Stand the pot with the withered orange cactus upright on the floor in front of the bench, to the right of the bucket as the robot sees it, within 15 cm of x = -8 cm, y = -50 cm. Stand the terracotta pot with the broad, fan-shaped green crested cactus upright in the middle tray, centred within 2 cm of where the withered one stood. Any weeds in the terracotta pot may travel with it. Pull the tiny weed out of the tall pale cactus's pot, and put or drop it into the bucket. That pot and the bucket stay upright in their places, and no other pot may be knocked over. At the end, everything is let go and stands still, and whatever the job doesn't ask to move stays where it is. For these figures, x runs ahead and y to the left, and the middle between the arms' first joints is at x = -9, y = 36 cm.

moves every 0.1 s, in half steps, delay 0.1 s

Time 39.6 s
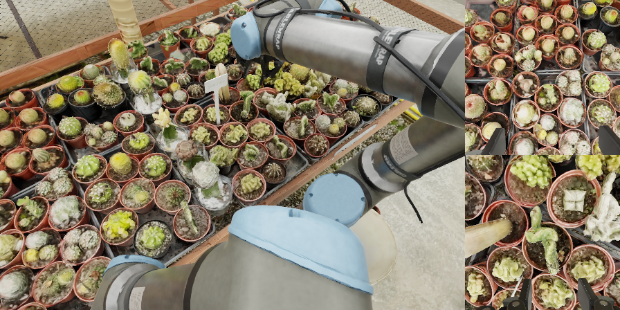C556 R520643412488599506590514458047 L380591301471588538581501559087

hold
hold
hold
hold
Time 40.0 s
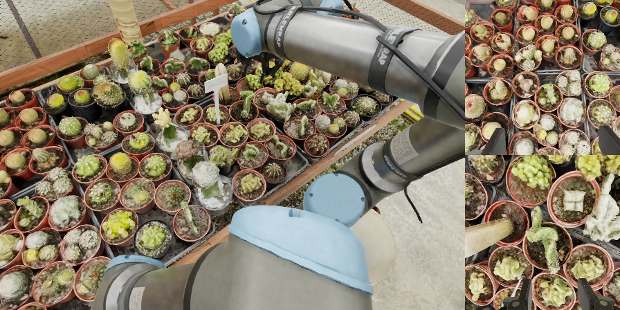C556 R520643412487599506590514458047 L380591301471588538581501559087

hold
hold
hold
hold
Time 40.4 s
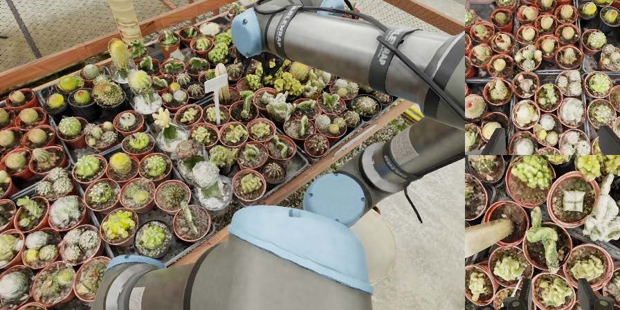C556 R520643412487599506590514458047 L380591301471588538581501559087

hold
hold
hold
hold
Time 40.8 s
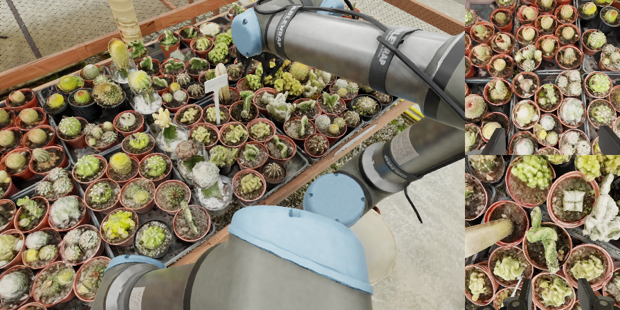C556 R520643412487599506590514458047 L380591301471588538581501559087

done
